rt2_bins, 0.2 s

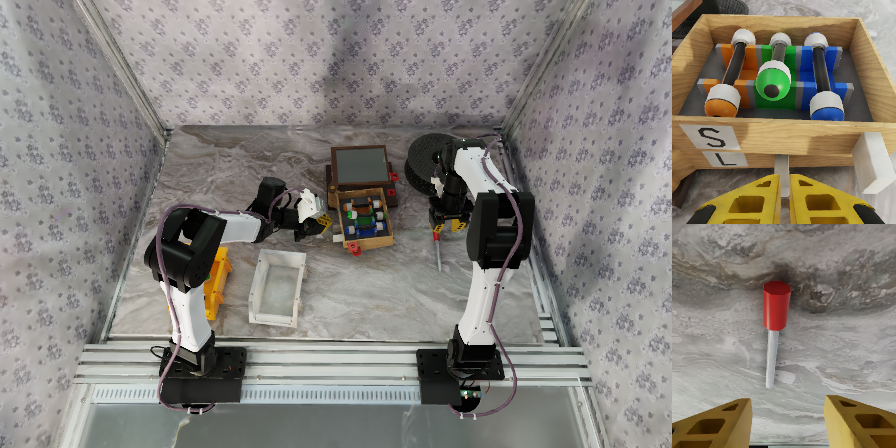R 337 -304 82, -28 -4 -96, 9 -100 1, 35. L 355 17 78, 16 -89 -43, -98 -18 1, 2. Camera -138 -15 952, 49 1 -87, 1 -100 0

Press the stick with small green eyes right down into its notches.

0 129 128 125 127 127 127 157 128 128 128 128 128 128 251
